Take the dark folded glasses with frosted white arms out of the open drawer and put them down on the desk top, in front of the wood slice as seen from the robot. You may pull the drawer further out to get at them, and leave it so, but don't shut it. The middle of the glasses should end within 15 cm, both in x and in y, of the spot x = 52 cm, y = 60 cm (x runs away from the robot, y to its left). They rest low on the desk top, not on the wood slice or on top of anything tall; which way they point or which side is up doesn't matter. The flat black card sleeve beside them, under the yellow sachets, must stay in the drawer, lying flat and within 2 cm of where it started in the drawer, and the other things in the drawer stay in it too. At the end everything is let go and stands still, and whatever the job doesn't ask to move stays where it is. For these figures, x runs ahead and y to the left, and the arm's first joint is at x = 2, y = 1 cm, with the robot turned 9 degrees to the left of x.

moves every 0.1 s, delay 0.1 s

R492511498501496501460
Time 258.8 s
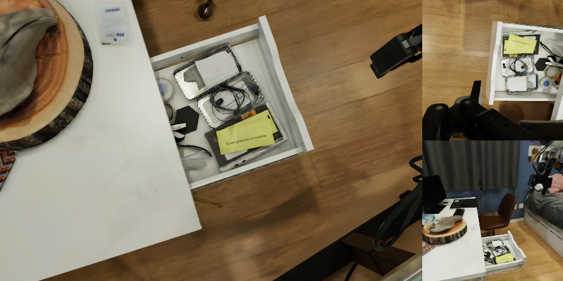C584 R567665294486598488411482458087e625577194

R484522495502493503460
R471539492503487505460
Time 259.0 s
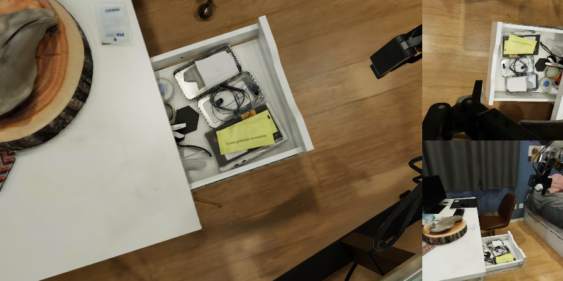C584 R567666294486598488411482457080e625577195

R461552489504483507466
R455560487504481508475
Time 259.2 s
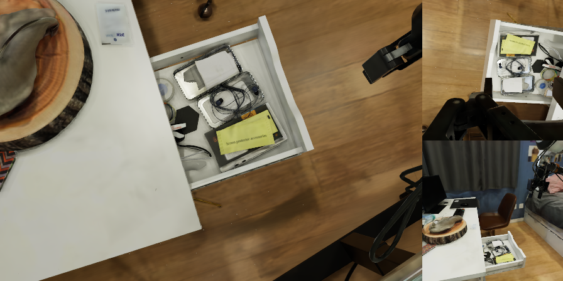C584 R563671293485598489415481451062e624577196

R454564487505480508484
R454564487505479508493
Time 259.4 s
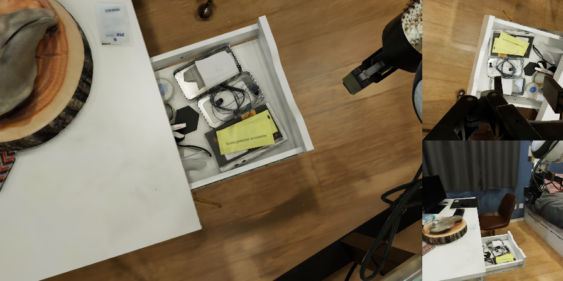C584 R556680291483598489420480443045e622577198

R454563488505479509500
R454562489505479509500
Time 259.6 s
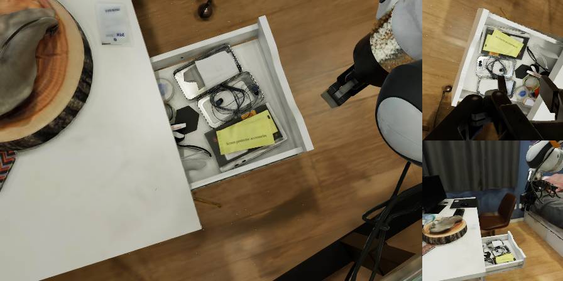C584 R550690288480597490428478435041e619577202

R454561490506479509500
R454562491506479508500
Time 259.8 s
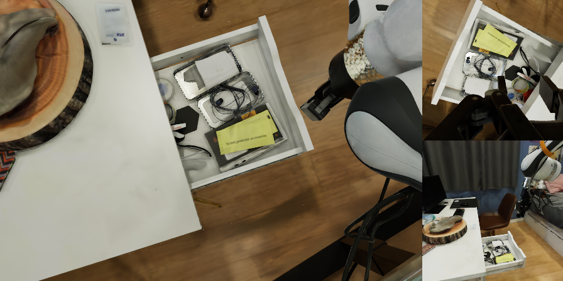C584 R543699286477597489436477427041e615578206

R454563491506479508500
R453563491506479508500
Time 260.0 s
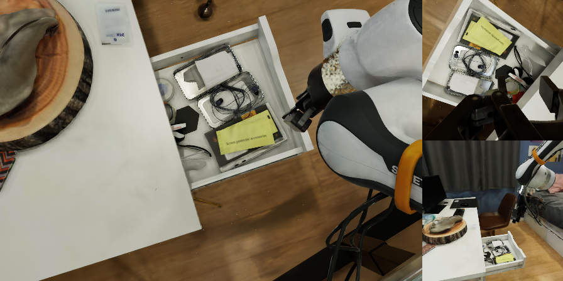C584 R536708284474596489445476420041e610579211

R453564492506479508500
R452564493506478508500
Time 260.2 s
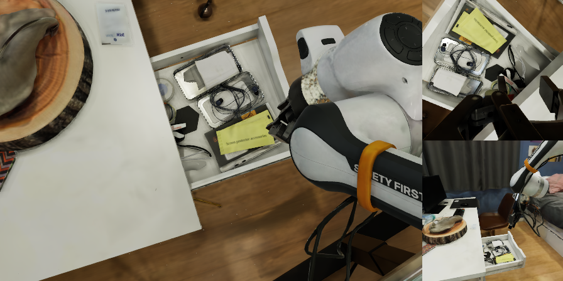C584 R530718281471595489454476414041e603581216

R450564496506478508500
R450565497506478509500
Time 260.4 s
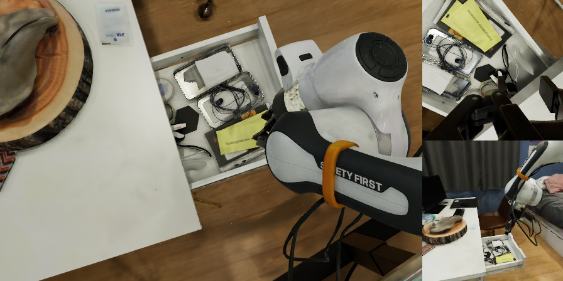C584 R524727278469594488465477409041e596584221

R450567498506478509500
R454567500505484507500
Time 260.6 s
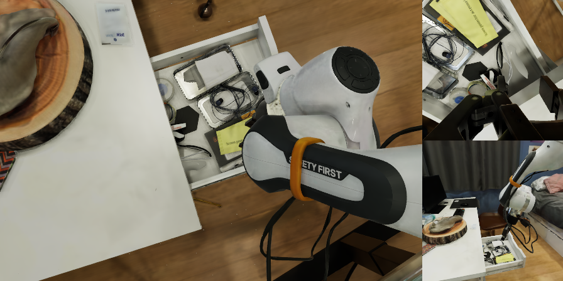C584 R518736276467594487477478405041e589589226

R458566502503490505500
R464559504502496504500
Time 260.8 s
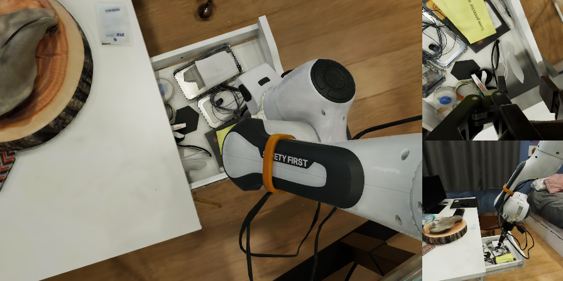C584 R512745274466593486485480403041e583595232

R468551505502498503500
R474538506502500503500
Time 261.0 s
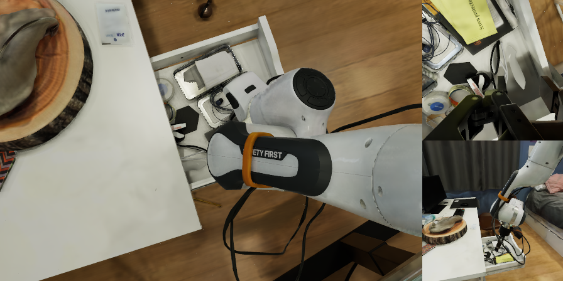C584 R508754273466593485488480403041e578601237

R479528507501500503500
R485515508501501503500
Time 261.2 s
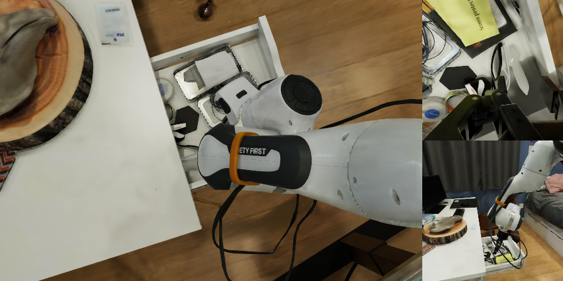C584 R505761272466593485489480403041e574607241

R489506509501501503500
R492500509502501503500
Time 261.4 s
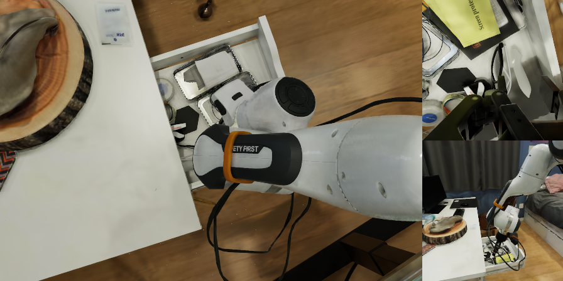C584 R504763272466593485489480403041e573609242

R494498508
R494498507
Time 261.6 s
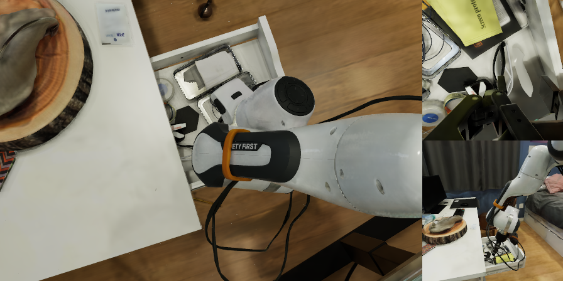C584 R504763273465593485488480403041e573610242

R496499505
R498500503
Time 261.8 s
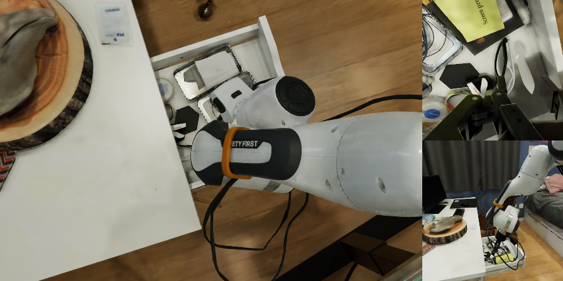C584 R503763274464592486488481403041e573610243

R499501501
hold
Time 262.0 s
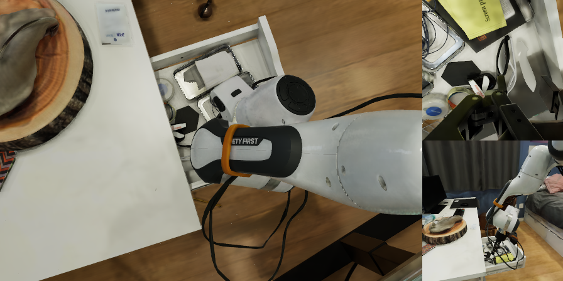C584 R502763274463592487488481403041e573610243

hold
hold
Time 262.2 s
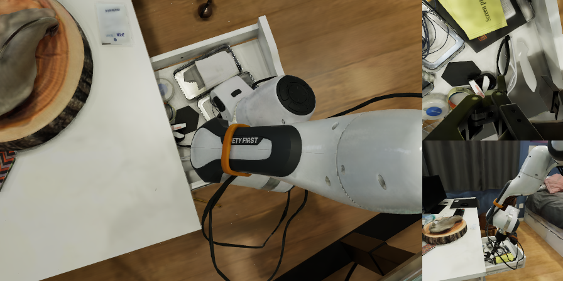C584 R502763274463592487488481402041e573610243

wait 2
R497509500499499500500
R494518501
R490530500499497500500
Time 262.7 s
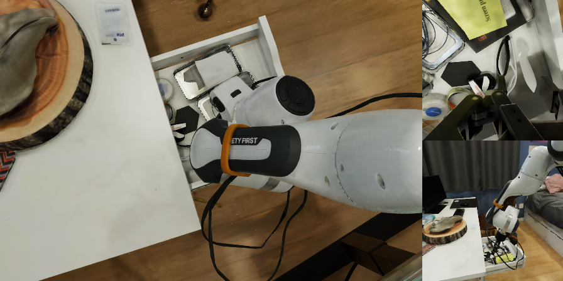C584 R502764274463592486489481402041e573611244

R487538500499497501500
R486541499
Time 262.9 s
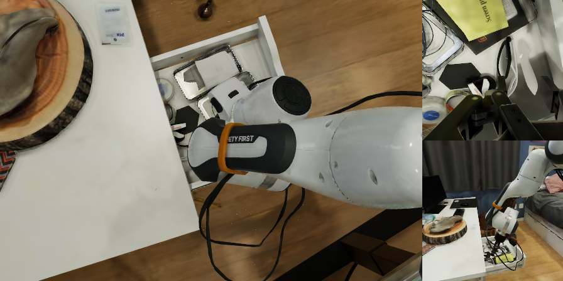C584 R501767274463592485490480402041e572614245

R485541500
R486535500
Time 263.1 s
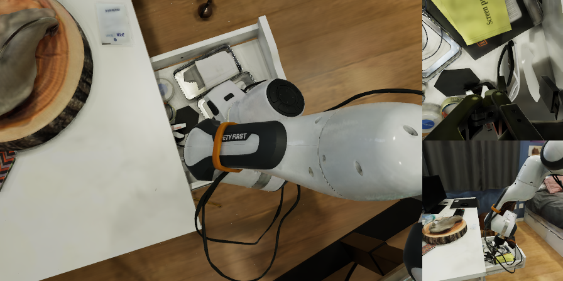C584 R499773273463592485491480402041e570618247

R486530500
R487523500
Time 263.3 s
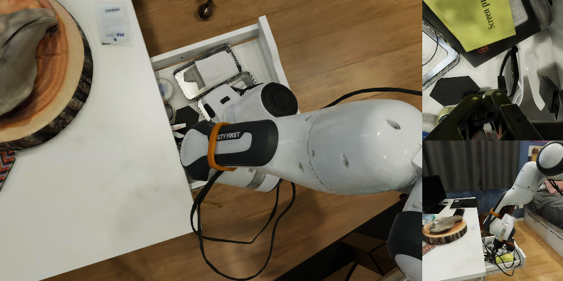C584 R497779273463592484491480402041e568624249

R489519500
R491514500
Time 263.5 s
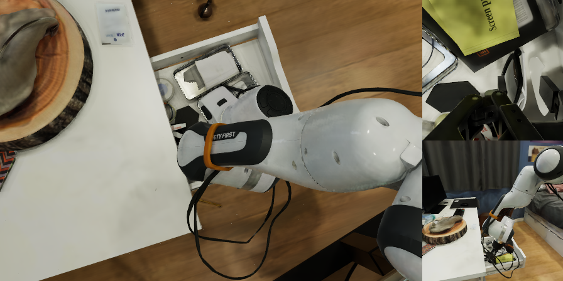C584 R496781272463592484491480403041e567627250

R493510500
R496506501
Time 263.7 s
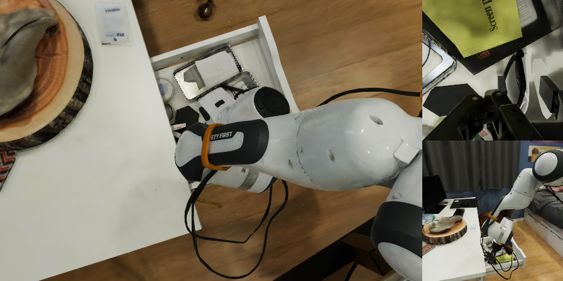C584 R495783272463592484491480403041e566629251

R497503501
R498501501
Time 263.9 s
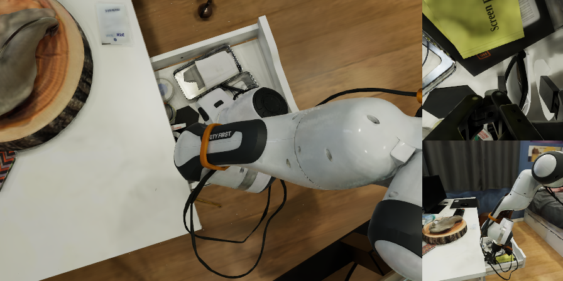C584 R495784272463591484491480403041e566630251

hold
R499501500500499499460
